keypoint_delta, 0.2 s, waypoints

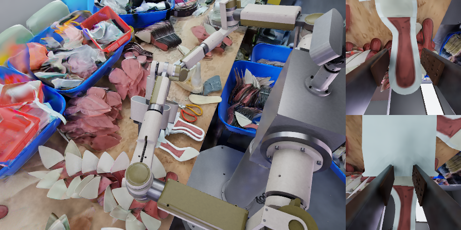R -85 934 557, -22 78 -58, 95 5 -30, 29. L -104 833 475, -14 91 -39, 92 -3 -38, 52. Camera 1073, 0 81 58, 100 0 0

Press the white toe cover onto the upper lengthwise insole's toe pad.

R500500498495500503503500499 L500500500475501510524499489
